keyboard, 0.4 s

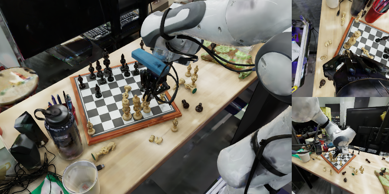R 5 690 624, -34 88 -32, -70 0 72, 15. Camera 798, 0 74 67, 100 0 0

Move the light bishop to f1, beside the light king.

> d1 f11 s1 j1 x14
